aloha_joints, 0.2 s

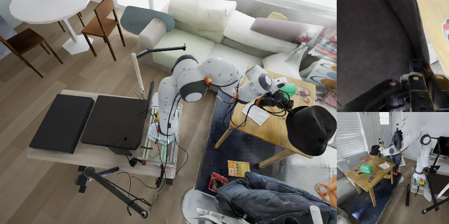R joints 12 1 3 -119 -87 142 40, 692 93 705, 80 -42 -44, -19 51 -84, 4. Camera 68 -441 1499, -7 47 -88, 99 15 0
[0.214, 0.023, 0.060, -2.069, -1.517, 2.473, 0.701, 0.05]

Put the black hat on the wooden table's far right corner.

[0.196, 0.067, 0.043, -2.080, -1.595, 2.592, 0.625, 0.00]
